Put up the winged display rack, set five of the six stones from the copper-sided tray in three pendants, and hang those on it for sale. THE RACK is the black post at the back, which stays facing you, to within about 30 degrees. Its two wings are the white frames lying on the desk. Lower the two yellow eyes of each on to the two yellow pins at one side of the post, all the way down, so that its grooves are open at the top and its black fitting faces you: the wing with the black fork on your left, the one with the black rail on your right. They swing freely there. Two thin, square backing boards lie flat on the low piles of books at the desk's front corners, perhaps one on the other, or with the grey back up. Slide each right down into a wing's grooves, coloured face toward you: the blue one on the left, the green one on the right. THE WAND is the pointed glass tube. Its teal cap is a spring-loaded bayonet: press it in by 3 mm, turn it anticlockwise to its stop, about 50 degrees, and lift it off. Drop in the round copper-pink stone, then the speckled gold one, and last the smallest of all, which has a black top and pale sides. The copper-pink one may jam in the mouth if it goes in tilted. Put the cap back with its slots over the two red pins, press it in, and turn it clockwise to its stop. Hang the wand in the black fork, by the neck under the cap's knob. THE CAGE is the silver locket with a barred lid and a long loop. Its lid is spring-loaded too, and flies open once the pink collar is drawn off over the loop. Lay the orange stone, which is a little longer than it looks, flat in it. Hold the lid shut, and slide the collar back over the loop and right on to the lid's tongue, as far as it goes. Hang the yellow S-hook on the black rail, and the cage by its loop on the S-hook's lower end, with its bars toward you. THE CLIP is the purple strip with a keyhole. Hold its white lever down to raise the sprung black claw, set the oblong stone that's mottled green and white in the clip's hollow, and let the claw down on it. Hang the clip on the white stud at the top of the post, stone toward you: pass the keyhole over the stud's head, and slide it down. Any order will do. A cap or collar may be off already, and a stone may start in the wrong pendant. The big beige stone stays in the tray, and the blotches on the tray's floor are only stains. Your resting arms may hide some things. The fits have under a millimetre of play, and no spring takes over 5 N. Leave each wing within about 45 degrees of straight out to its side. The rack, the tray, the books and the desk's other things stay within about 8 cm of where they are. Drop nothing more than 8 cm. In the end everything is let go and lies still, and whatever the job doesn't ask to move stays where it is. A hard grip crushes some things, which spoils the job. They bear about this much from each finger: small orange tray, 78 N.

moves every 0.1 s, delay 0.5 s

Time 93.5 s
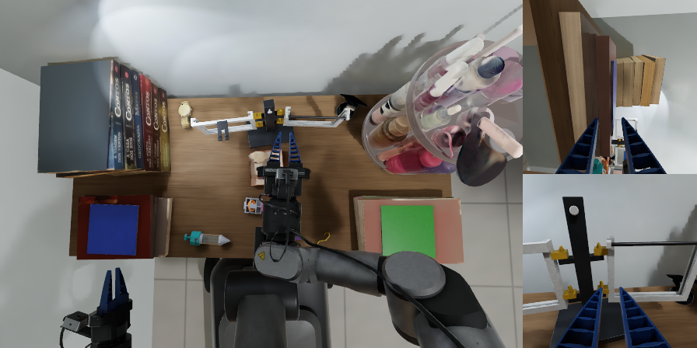C585 R507648286505510599600501495022e553600210 L396657201489510599500401510029e404587127

hold
hold
L497487505500503503500
L495474510500507506500
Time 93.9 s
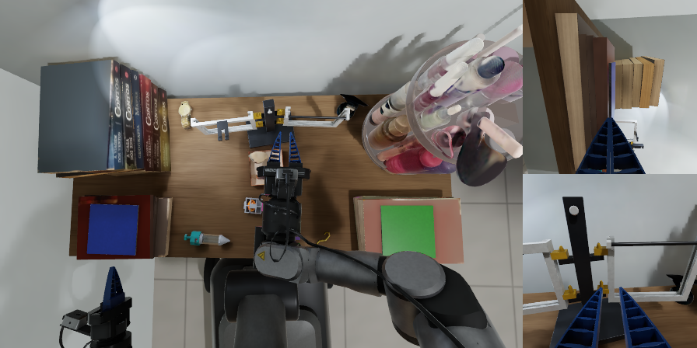C585 R507648286505510599600501495022e553600210 L396657202488510599499400510000e404586126

L488462513500514514516
L487458515500521520516
L485464516500527525540
L486472515500530528535e466464524
L490481517500530530533e472471527
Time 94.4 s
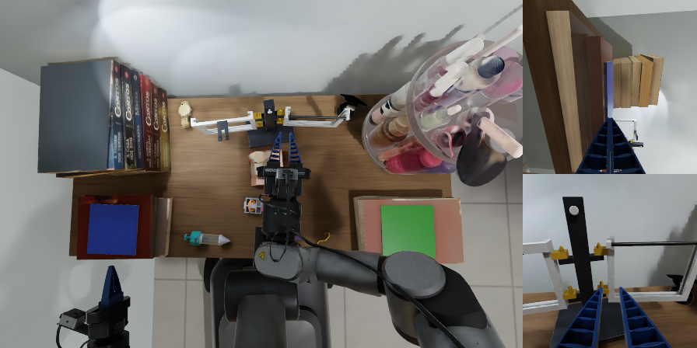C585 R507648286505510599600501495022e553600210 L395654204491510599502401510000e401583127

L493488519501529529516
L499495520501530528506
L500498521501530528500
L503503522500529528500
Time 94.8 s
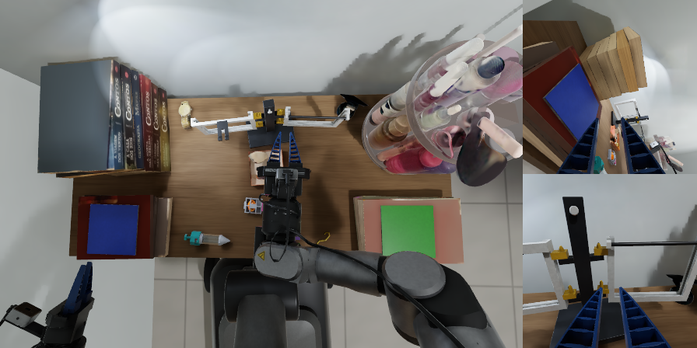C585 R507648286505510599600501495022e553600210 L391640210520512597534406505036e386568131

L505507523500529528500
L511512526501531528500
L512517529501532529500
L515521532501532529500
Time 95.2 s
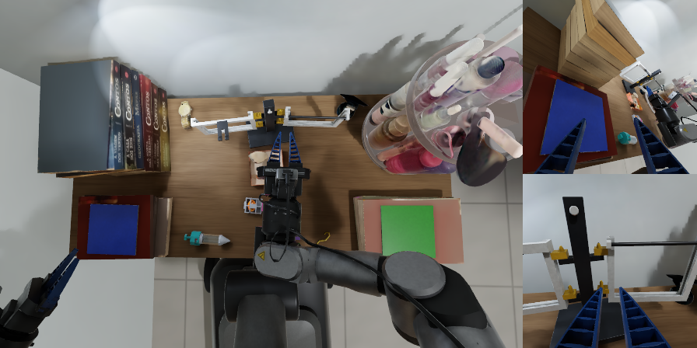C585 R507648286505510599600501495022e553600210 L389636217552528581567428482060e376558144

L517524533501531529500
L515518527502524521500
L512511521502517514500
L507507510501508507500
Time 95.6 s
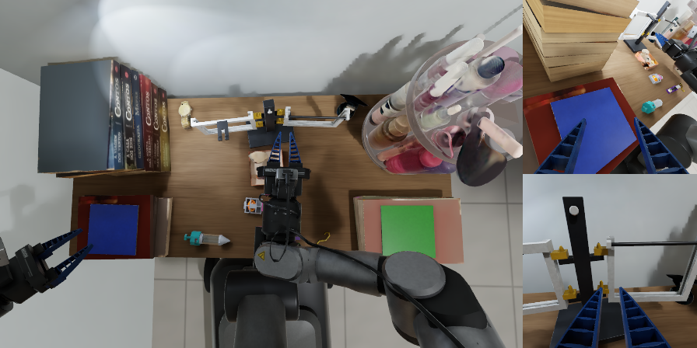C585 R507648286505510599600501495022e553600210 L392641226564555554577459450060e371550159

L505501505501503502500
hold
hold
hold
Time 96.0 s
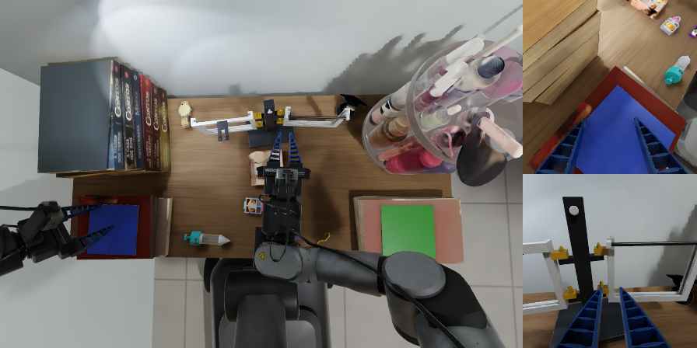C585 R507648286505510599600501495022e553600210 L397650236556577530562485423060e370549171

hold
L500505500
L500508500
L500508500
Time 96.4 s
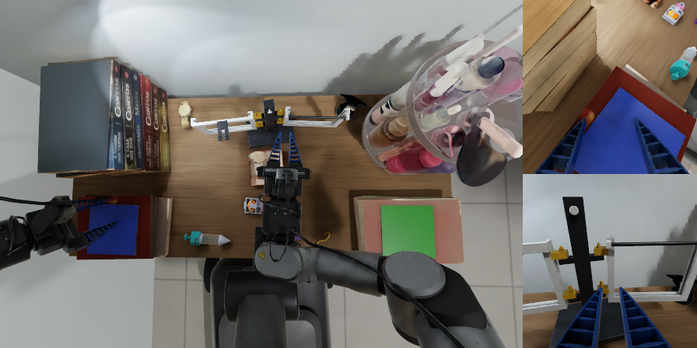C585 R507648286505510599600501495022e553600210 L398651238554579528559488420060e370550174

L500507500
L500506500
L501505499
L501505500
L500505500
L500504500
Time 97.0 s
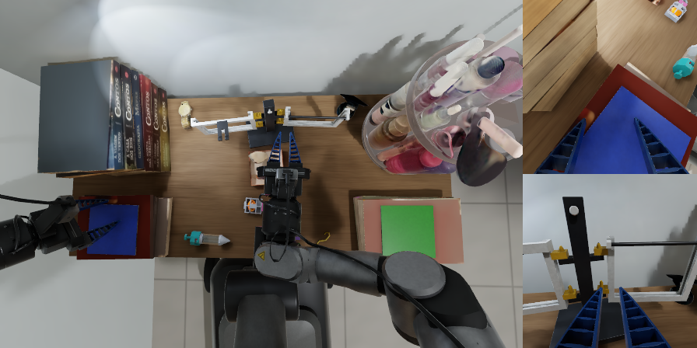C585 R507648286505510599600500495022e553600210 L398654238554579528559488420060e371552174

L501502499
hold
hold
hold
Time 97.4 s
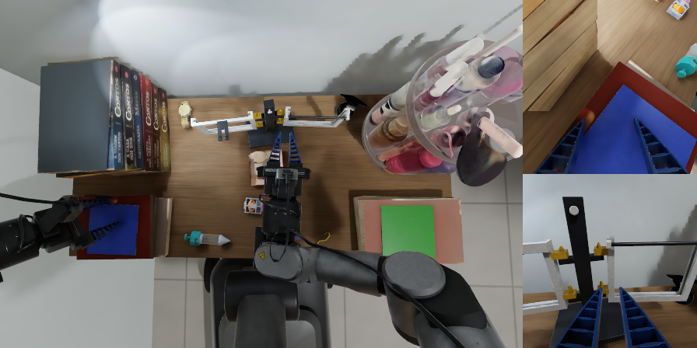C585 R507648286505510599600500495022e553600210 L398656238554579528559488420060e371554174

hold
L500501496
L501502492
L502501488500501500500
L503501484499502500500
L503501482499502500500
L503501482500502500500
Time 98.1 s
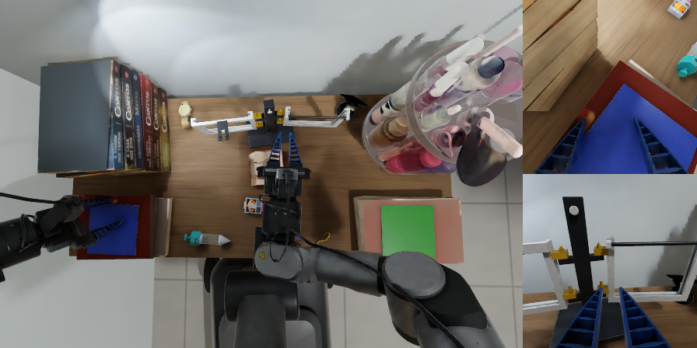C585 R507648286505510599600500495022e553600210 L398657238554579528559488420060e371554174

L502501481499502500500
L502500482499502500500
L503500482
L503501482499502500500
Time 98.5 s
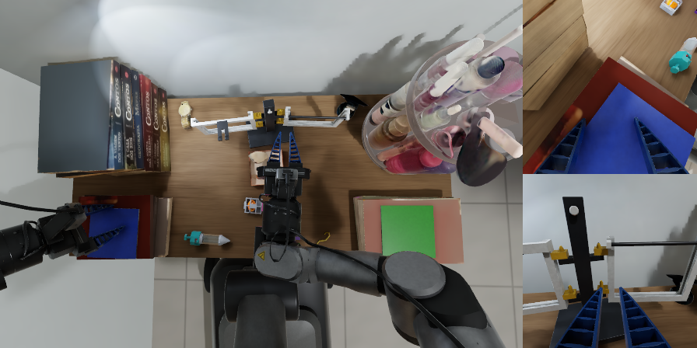C585 R507648286505510599600500495022e553600210 L400657234555579527557488419060e371553172

L501501489
L500500495
L500500497
L500501498
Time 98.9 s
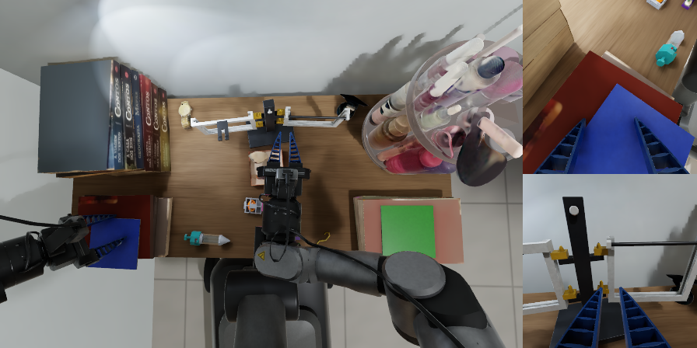C585 R507648286505510599600500495022e553600210 L401657227556579525554488417060e370550170

hold
hold
hold
L499493500
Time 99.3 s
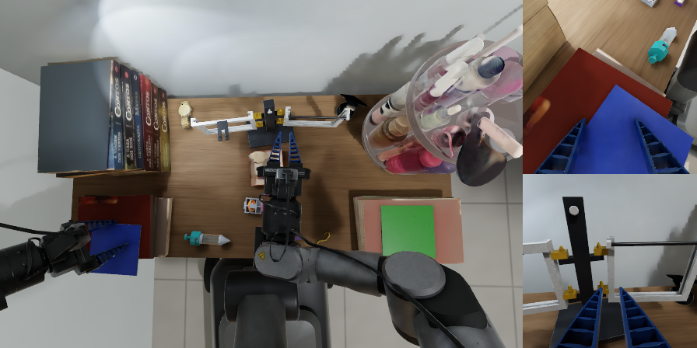C585 R507648286505510599600500495022e553600210 L402657224556579524553488416060e370549169

L499486501
L500478489500492493500
L501474475500485486500
L499480456497476478500
L499483450497470473500
L496493454497470474487
L497497465497472476487
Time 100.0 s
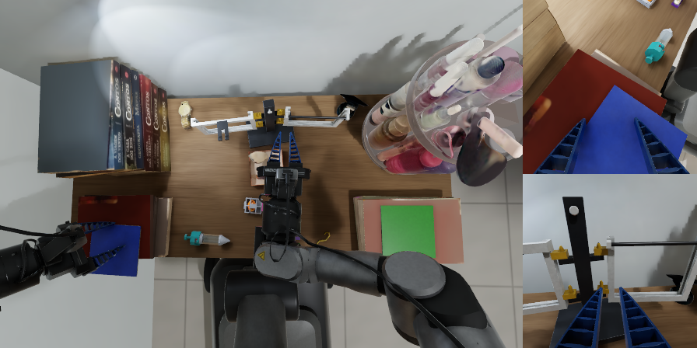C585 R507648286505510599600500495022e553600210 L402653223557578525554487417060e370546167

L498499475498472475479
L497501476498471474486
L497503479498470473487
L497505481498470473494
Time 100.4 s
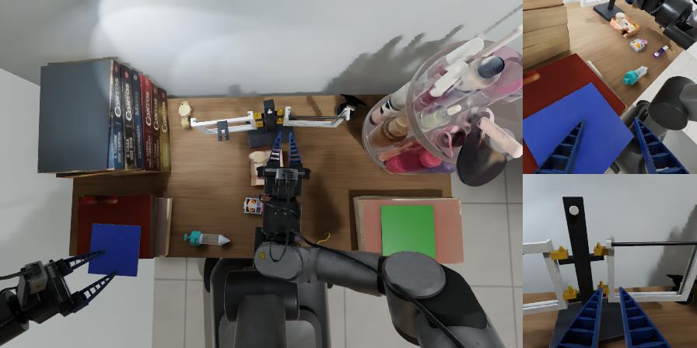C585 R507648286505510599600500495022e553600210 L403645207568557545571464439058e371544156

L497507484499471474500
L496509486499471475500
L496511491499472475500
L496513494499472475500e538529478
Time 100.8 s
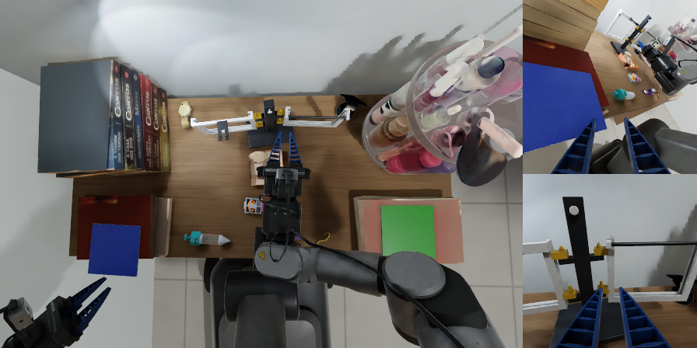C585 R507648286505510599600500495022e553600210 L402644196562534571570436470034e378558141

L495519503499471474500e541529482
L493524510498469473500
L494521512499476480500
L497514510500483486500
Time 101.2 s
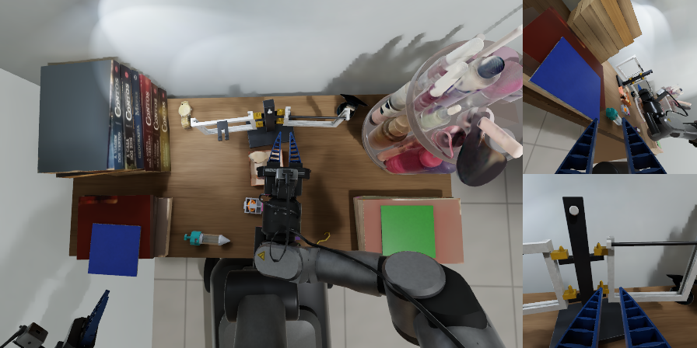C585 R507648286505510599600500495022e553600210 L401647190536516592547412497030e390573130

L496507506500491493500
L498502503501497498500
L497500501
L497499501
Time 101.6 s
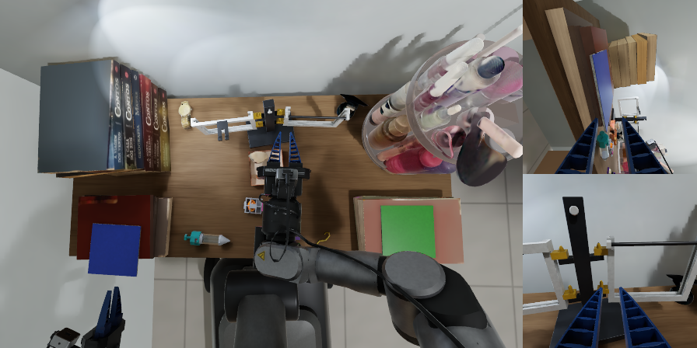C585 R507648286505510599600500495022e553600210 L399655191502511599509401511030e404584124

L498499501
L498499501
L498500501
hold
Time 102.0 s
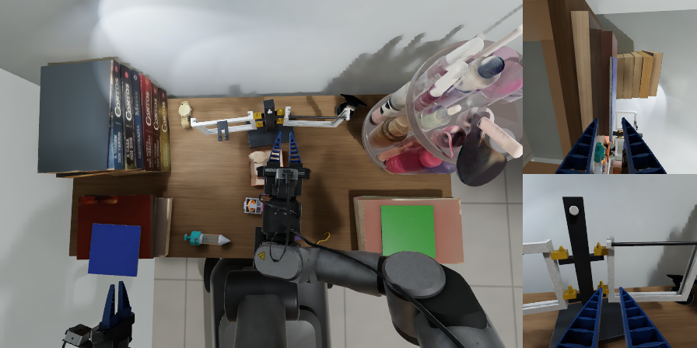C585 R507648286505510599600500495022e553600210 L399658192492511599499401511030e408587123

hold
hold
hold
L499501509
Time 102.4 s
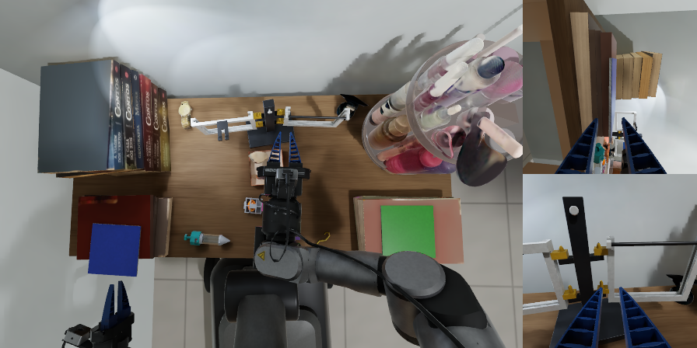C585 R507648286505510599600500495022e553600210 L399658192492511599499401511030e408587123

L498501517
L498500521
L497501519
L498500513
L499500507e503500498
L499500503499500501471e505500496
L500500500499500501471
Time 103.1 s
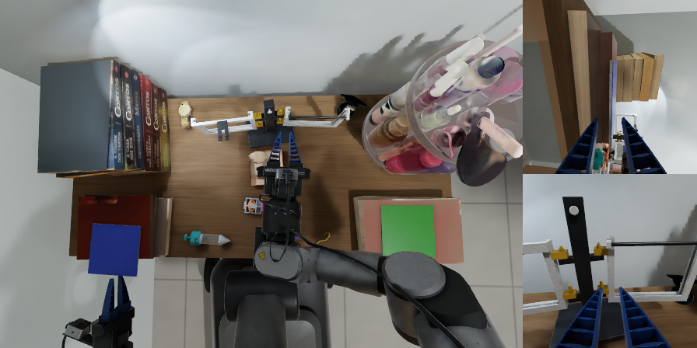C585 R507648286505510599600500495022e553600210 L398658197491511599499401510030e408587124

L500500499500500501485
hold
L501502499
L501501499
